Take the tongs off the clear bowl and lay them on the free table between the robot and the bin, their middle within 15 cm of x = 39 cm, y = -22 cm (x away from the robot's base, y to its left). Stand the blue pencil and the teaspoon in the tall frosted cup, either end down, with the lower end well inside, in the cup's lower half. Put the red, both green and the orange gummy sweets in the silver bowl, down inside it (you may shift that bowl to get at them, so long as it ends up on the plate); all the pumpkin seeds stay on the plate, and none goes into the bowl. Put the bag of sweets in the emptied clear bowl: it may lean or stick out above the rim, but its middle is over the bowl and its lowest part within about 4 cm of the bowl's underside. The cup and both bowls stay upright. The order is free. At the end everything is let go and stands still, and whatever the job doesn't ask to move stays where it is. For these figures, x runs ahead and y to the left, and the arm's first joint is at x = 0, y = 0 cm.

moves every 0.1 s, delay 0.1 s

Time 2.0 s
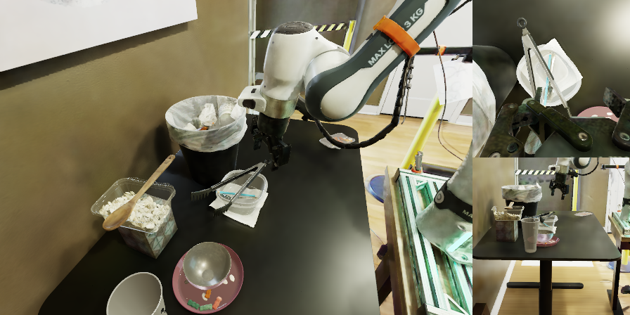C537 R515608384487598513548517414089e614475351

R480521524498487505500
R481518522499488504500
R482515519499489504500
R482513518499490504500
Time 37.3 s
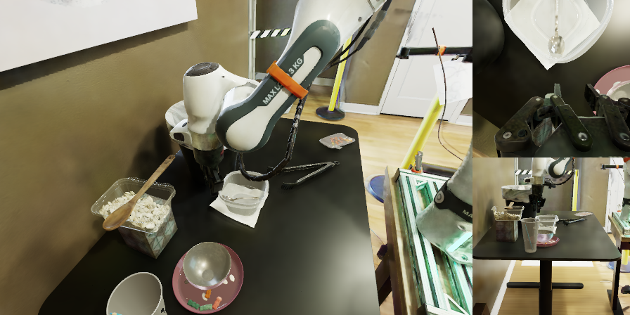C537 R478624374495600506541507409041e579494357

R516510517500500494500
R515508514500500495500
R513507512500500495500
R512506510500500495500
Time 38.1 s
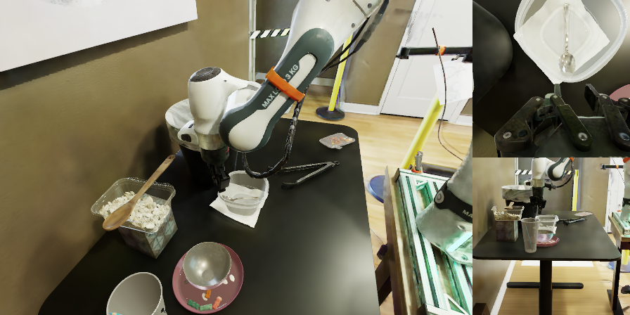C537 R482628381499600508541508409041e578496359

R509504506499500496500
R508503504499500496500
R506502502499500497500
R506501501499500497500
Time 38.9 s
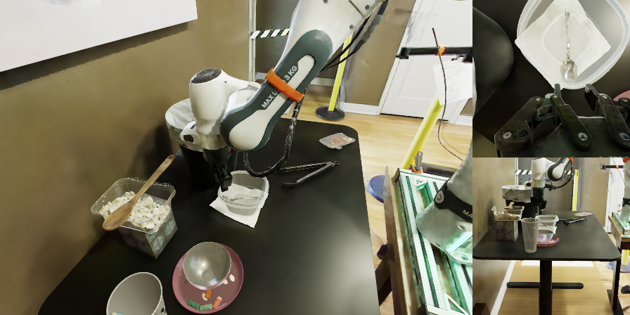C537 R484629383501600508541507409041e578496359

hold
hold
hold
hold
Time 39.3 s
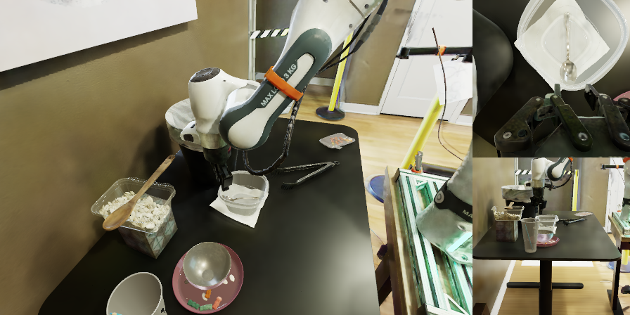C537 R484629383502600508541506409041e578496360

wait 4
R506508503499500501500
R512518505498500502500
R517527507497499503500
R518533506496499505500
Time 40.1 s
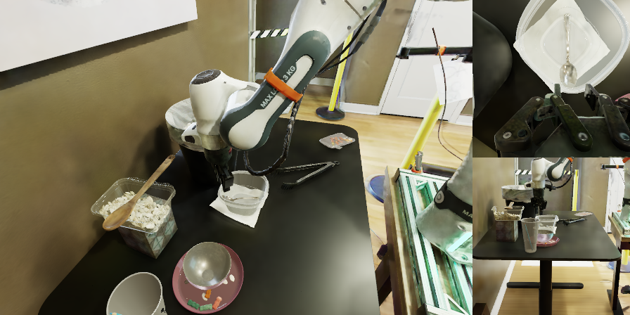C537 R486631384503600507541505409041e578497361

R514526503496500505500
R510524500497500504500
R506520497498500504500
R502516495499500504500
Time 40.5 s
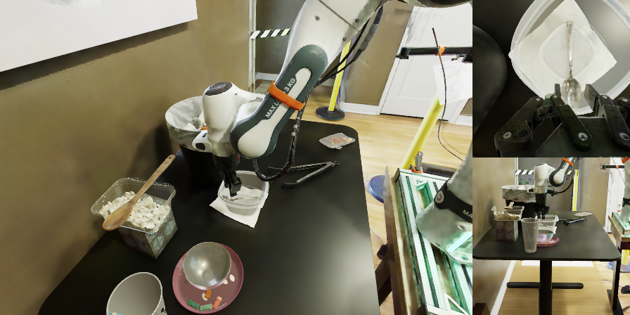C537 R490640387502600505542503409041e576499364

R501515495499501504500
R500513496499501503500
R500512497499501503500
R499511497500501503500
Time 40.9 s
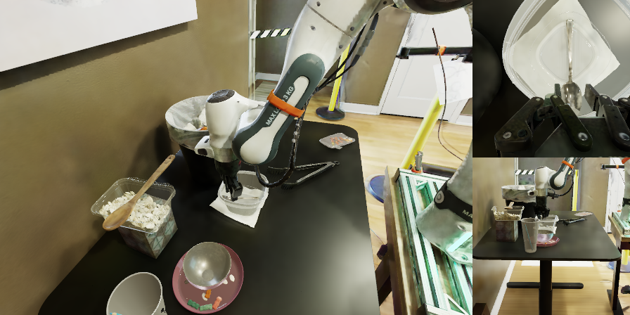C537 R491644386502600504543503410041e575501365

R498509498500501503500
R496508497500501503500
R493507497500501503500
R491505497500501504500
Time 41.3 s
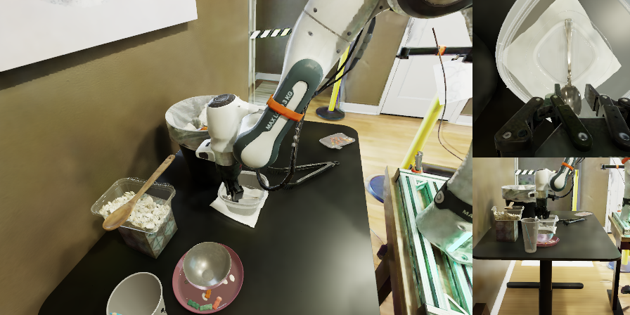C537 R491647386502600503543502410041e574503365

R491503497500501504500
R493502497500501503500
R494502498500501503500
R495501498500501503500
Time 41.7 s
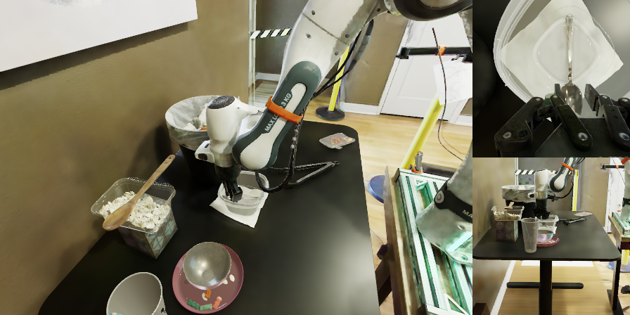C537 R490647386501600503543502410041e573503365

R496501498500501503500
R497501498
R499501498
R500501498
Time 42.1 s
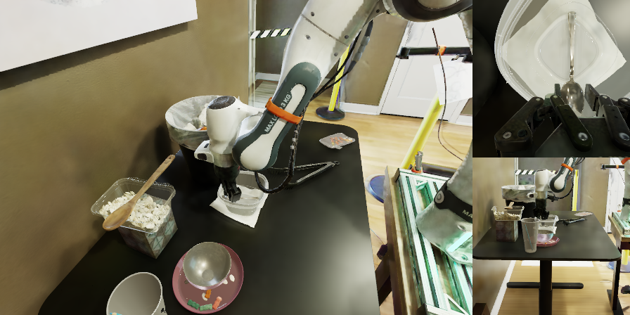C537 R489648386499600503543503410041e573504365

R501500498
R502500499
R503500500
R503499500
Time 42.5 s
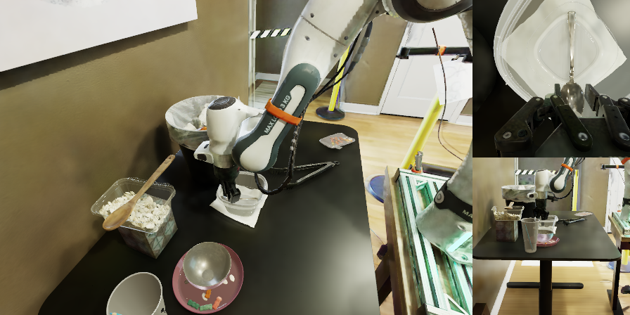C537 R488648385498600503542503409041e573504365

R503499501
R502498501
R501498501
R501498500
R501498500501500500460
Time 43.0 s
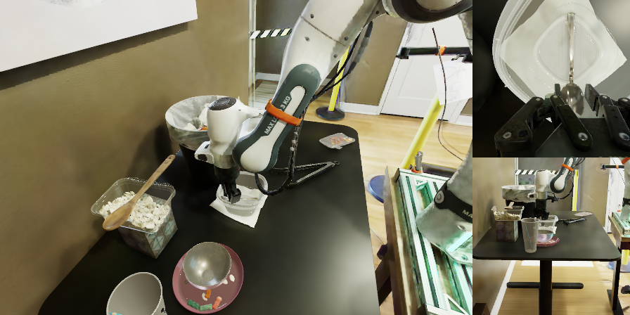C537 R488648385498600503542504409041e573504365

R501498500501500500460
R502498500500500500463
R502499500500500500466
R502499500500500499466
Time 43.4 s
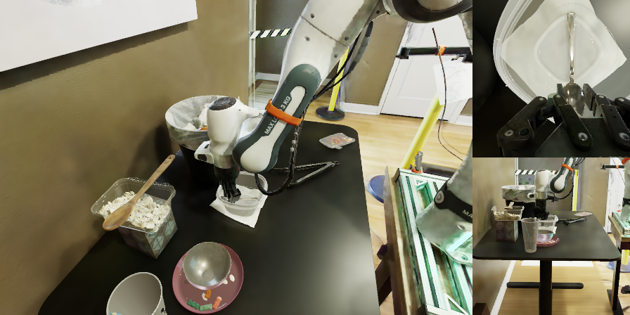C537 R488648385498600504542504409035e573503365

R502499500500500499466
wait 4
R503491501
R505483502
R506473502
R507464501
R507461500
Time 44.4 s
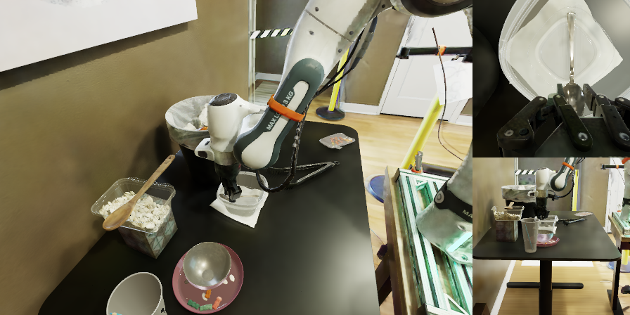C537 R489643385498600504542505409035e575500364

R506460499
R505472497
R504484496
R503494496
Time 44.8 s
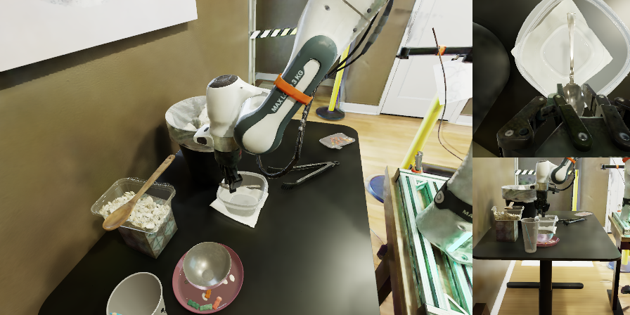C537 R490633386498600506542506409035e580495362

R502500496
R501501497
R499500498
hold
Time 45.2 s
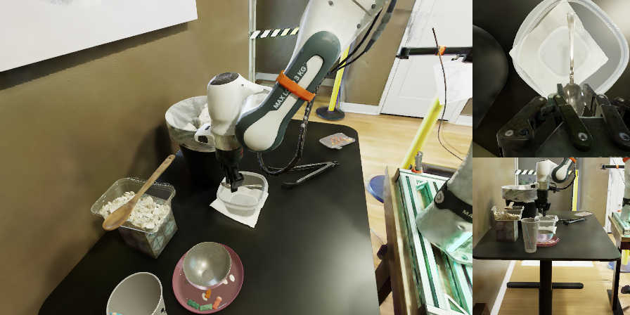C537 R491633385499600504541504409035e581494362

R498500500
R498500501
R498500501
R498500501
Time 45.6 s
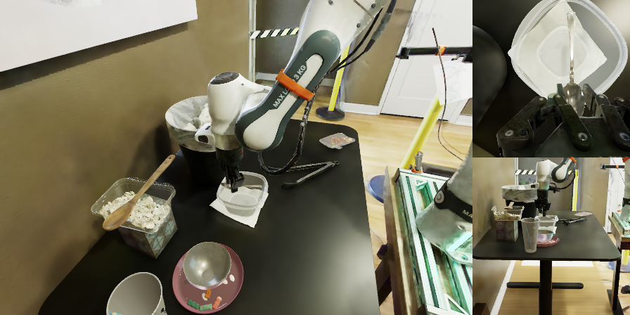C537 R491633385499600503542504409035e581494363

R497500500
R497500500
R498500500
hold
hold
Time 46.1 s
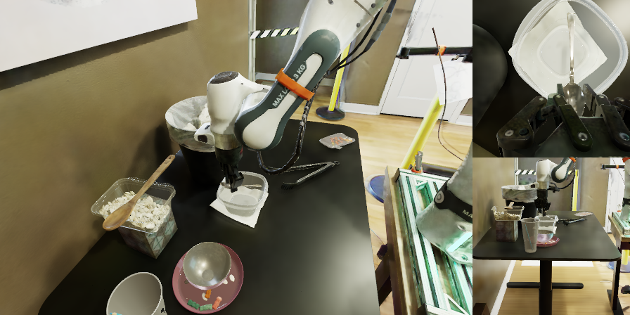C537 R491632385499600503542504409035e581494363

hold
R495493494499500503490
R492485487498500505490
R485469475496499509490
R480456466494499512490
R481451465494499514490
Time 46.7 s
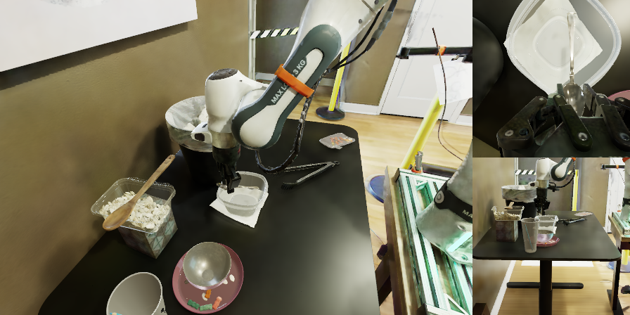C537 R487629380496600500542502409035e583493362

R485452467495499513490
R490458471496499513490
R492464473497500512490
R492468474497500512490
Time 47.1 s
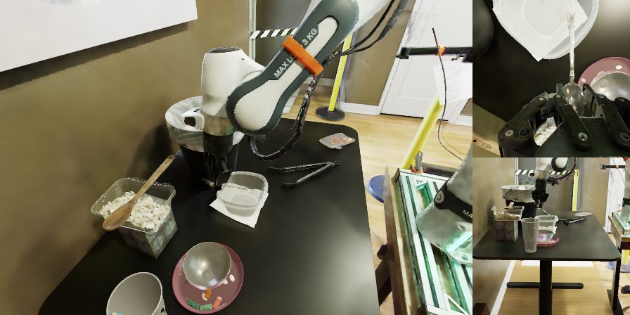C537 R480615369484598492543500410035e588488359

R492469473497500512490
R491470473496500512490
R490471473497500512490
R489472473498500511490
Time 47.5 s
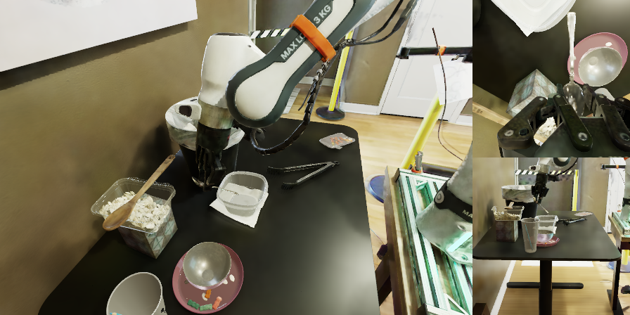C537 R474604357473595485544499410035e592485357

R489473472498500510490
R488475471499500509490
R487476471499500509490
R485477470499501509490
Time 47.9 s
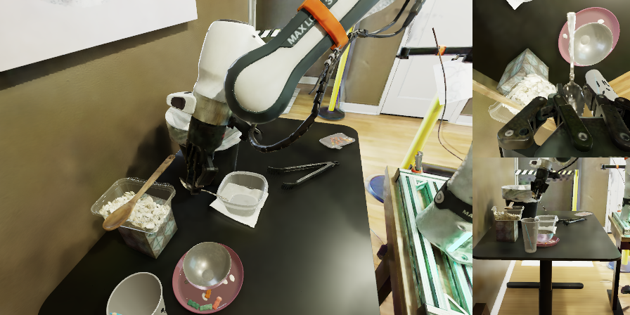C537 R470597348467593482545499411035e594484355

R482478469498502509490
R480479466498502508490
R478480465498502508490
R476482464497503508490
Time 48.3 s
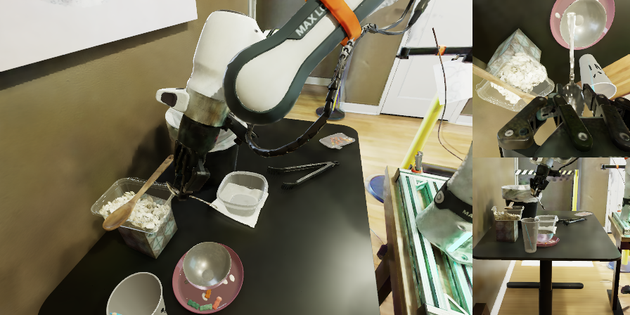C537 R465591338462590479547499412035e595483353

R475484463497503509490
R473488463496503509490
R472491462496502509490
R470494461496502508490
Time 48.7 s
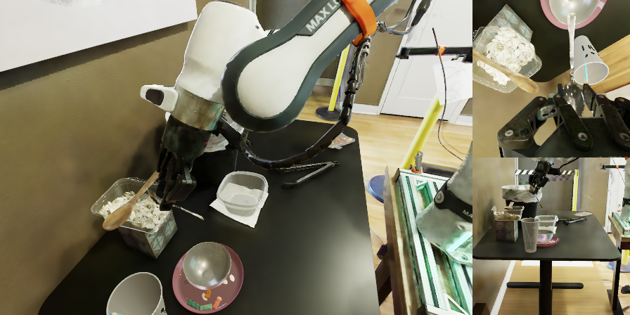C537 R460586326456586476547500412035e593484350

R469495461496503508490
R468496460496503508490
R468497461497502507490
R468499462498502507490
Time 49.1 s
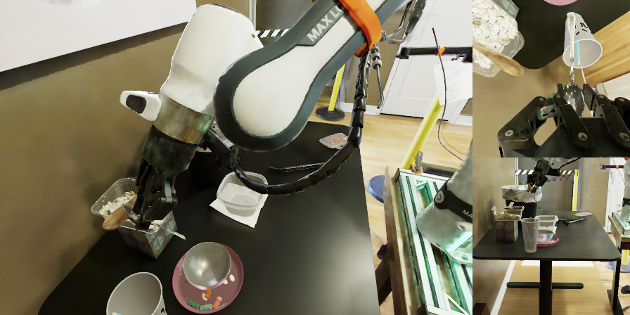C537 R454583313451583472547499412035e589486348

R468500465499502507490
R474502476500503506490
R475504479500502505490
R477504481500502505490
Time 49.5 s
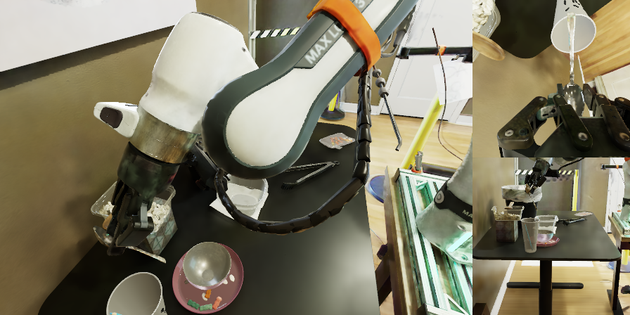C537 R447582301448580470548498412035e584489345

R477503482500502505490
R480503485500502505490
R482503487500502505490
R484503489501502505490
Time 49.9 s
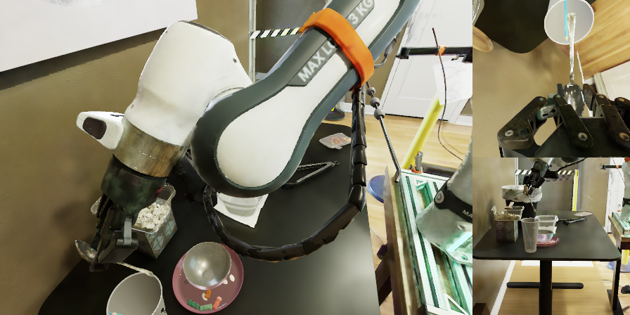C537 R444583296447579469548497412035e581492344

R485503491501503505490
R486502491501503504490
R487502491501502504490
R487502492501502504490
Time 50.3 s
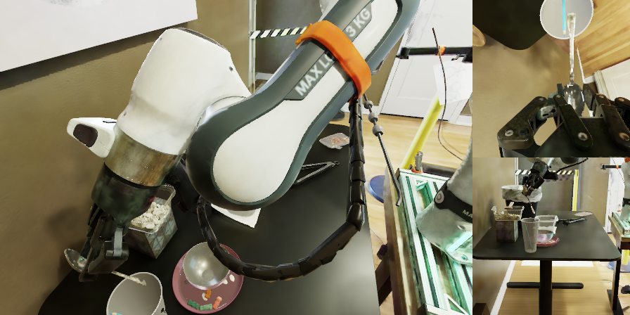C537 R442583293445578468547498412035e579493342

R487502493501502504490
R488503496501502504490
R490503498501502504490
R491503500501502504490
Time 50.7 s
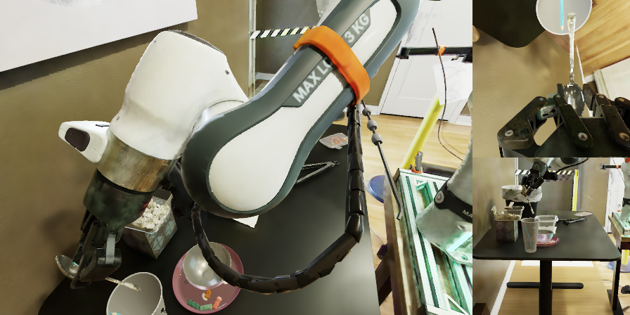C537 R441583291445577468548498412035e578494342

R492503500501502504490
R493502500501502503490
R493502500501502503490
R495502500501501502490
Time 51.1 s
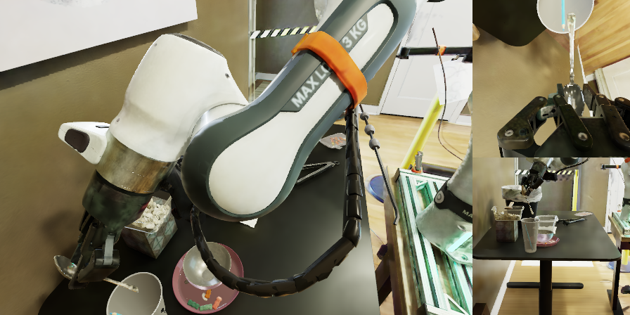C537 R440583291443576469547499412035e578495341

R496502500
R498501500
hold
hold
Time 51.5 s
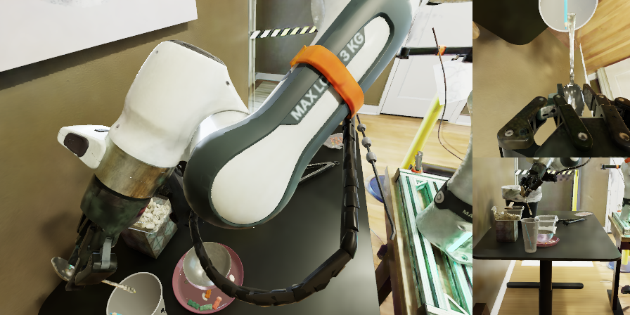C537 R439584291442576470546500411035e577496341

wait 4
R503511501500500501490
R505522502499500503490
R507535504498500504490
R510546504498500504490
R512549505498499505490
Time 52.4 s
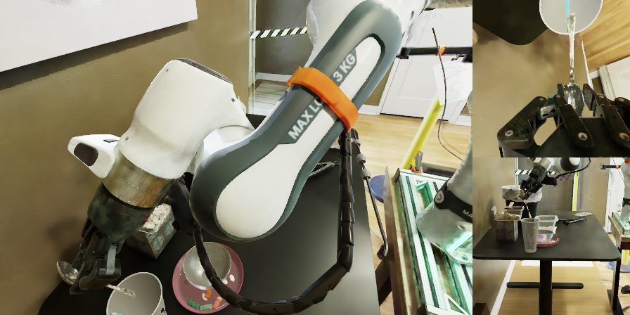C537 R439591291439573469545500411035e574499342

R512549506498498505490
R512546506497498506490
R511542506497498506490
R509529505498498504490
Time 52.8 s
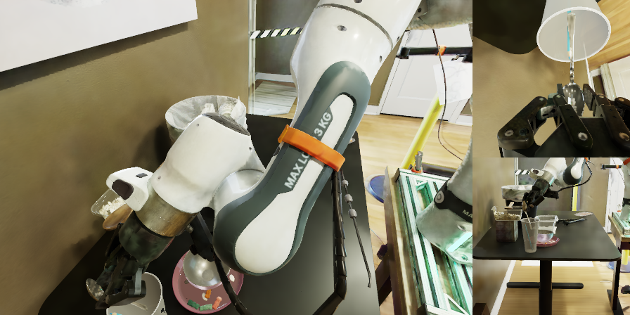C537 R441604292436570468545500411035e569504345

R508524504499498503490
R507518502
R506514501
R506513501
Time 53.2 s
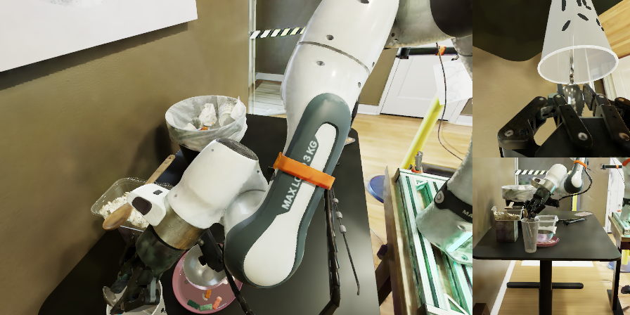C537 R442613294435568467545500411035e565510348

R506511501
R505509502
R504508502
R503505502
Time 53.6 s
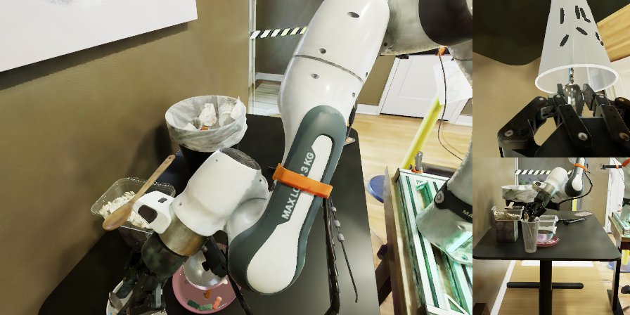C537 R443618294435568467545500411035e563512348

R503503502
R502502502
R502502502
R501502502
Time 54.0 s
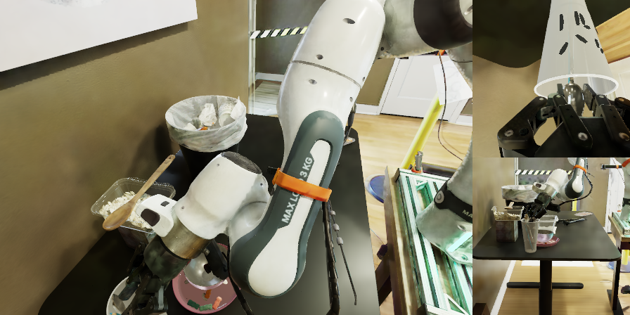C537 R444620294435568467545499411035e562514348

R501502502
R501502502
R500501502500499502514
R500499503500499502506
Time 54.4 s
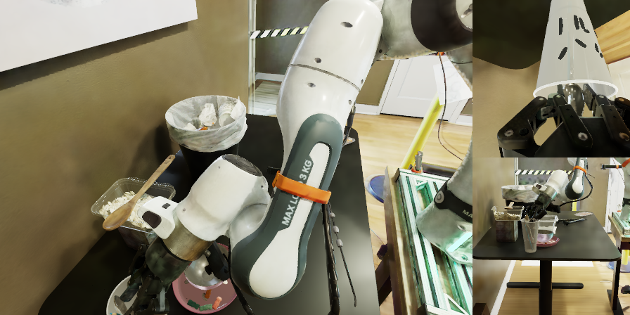C537 R444621293435568467545499411035e562514348

R500498502500499502506
R500498502
R500498502
R501499502
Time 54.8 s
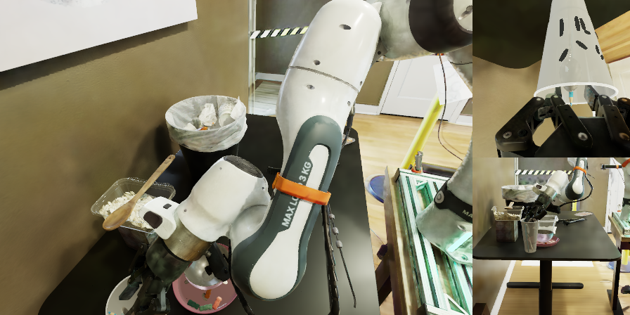C537 R444621294434567467545500411040e562515349

hold
hold
R502500500
R502500499
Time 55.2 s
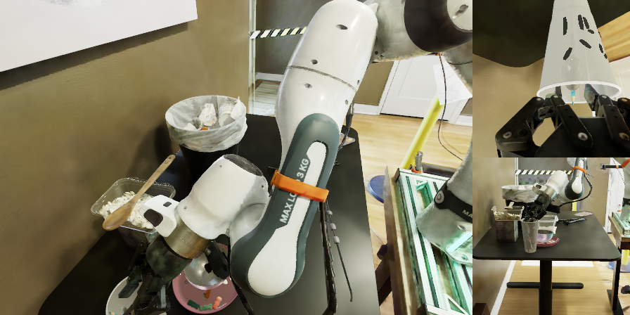C537 R443621294434567466546500411040e562515350

R502500499
R502500500
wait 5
R505488503
R510476505
R519466510501499499486
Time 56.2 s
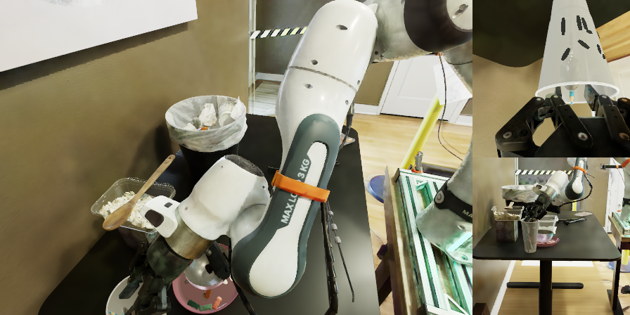C537 R444620294434566466546500411040e562514350

R527459514502499497486
R537466520507496493489
R546477524512494489500
R552488527515492486500
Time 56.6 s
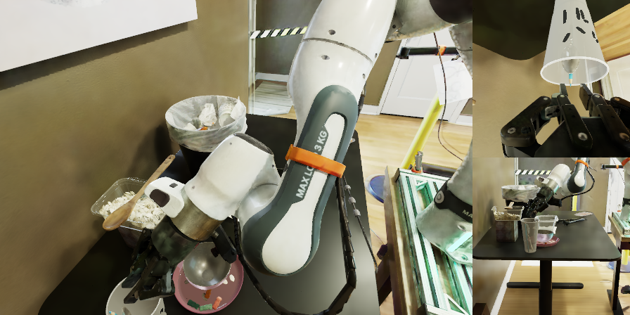C537 R448611297434567466548502412026e568506353

R554493529517491485500
R554497532518491485500
R553498533518491486500
R552501533519491486500
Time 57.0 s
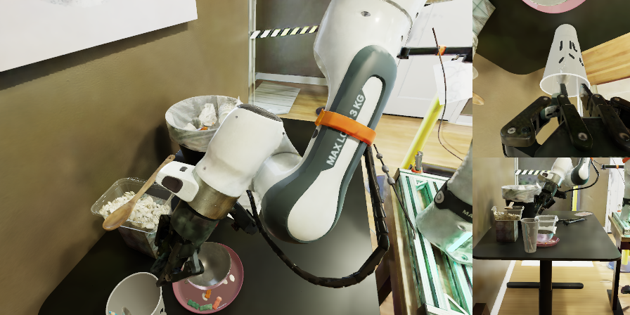C537 R461610304447579471557508418026e578495352

R550504532519490485500
R547511530520490485500
R543515527521489485500
R537522522521490485500
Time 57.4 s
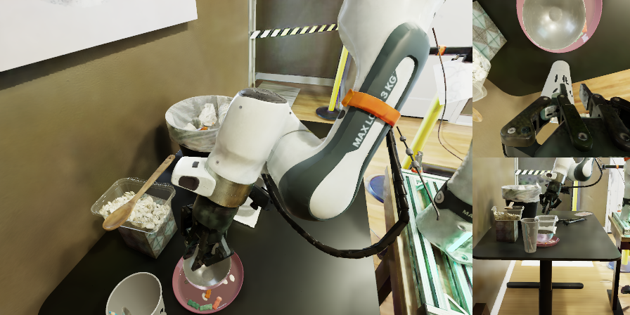C537 R477615314463591483569515429026e586488348

R531525518520491486500
R520518512514495490500
R513517509512496492500
R508517508510497493500
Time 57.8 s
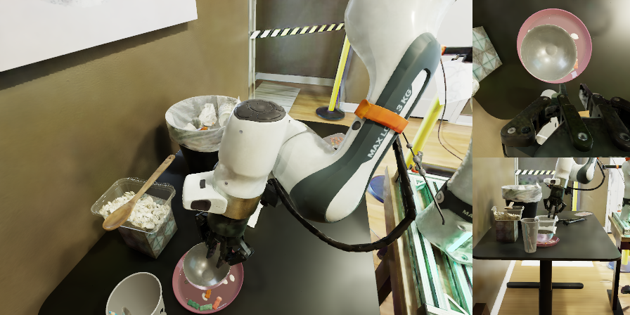C537 R485622318474596495577517438026e586488345

R505519507510498493500
R502518505509498493500
R497512503507500495500
R494510502506500496500
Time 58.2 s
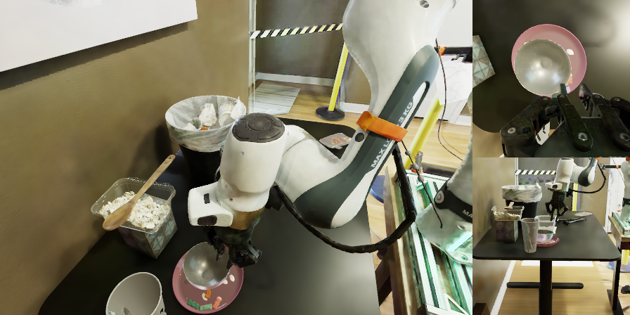C537 R489627320480598501581517444026e585489344

R493508502505501497500
R493508502505501497500
R493508502505501497500
R493509502506501497500
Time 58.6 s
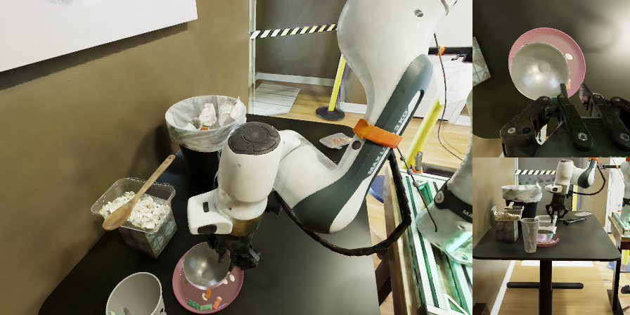C537 R490631320483598504583517447026e583490343

R493509502506501497500
R493506501505501497500
R492503501504502498500
R491500501503502499500
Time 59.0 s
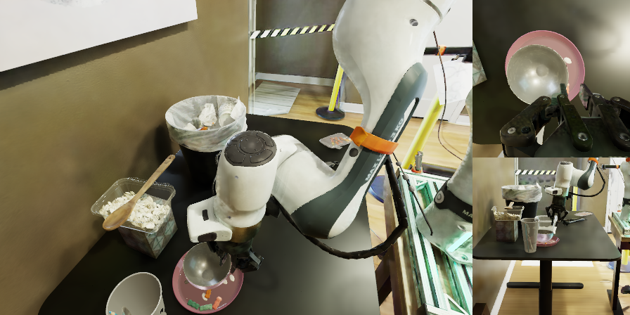C537 R490633321485599507584517448026e581491342

R491499502503502499500
R492499502503502499500
R492499501503502499500
R493499500
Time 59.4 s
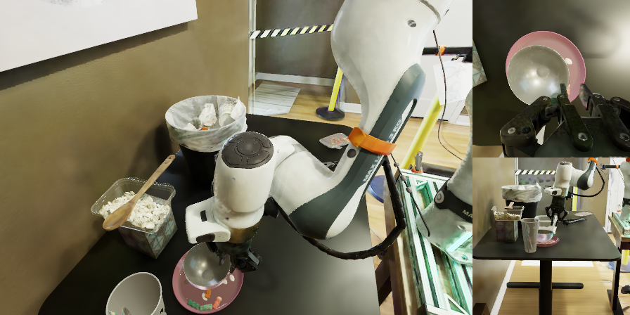C537 R489633321485599508584517448026e581492341

R495500499
R497500500
hold
hold
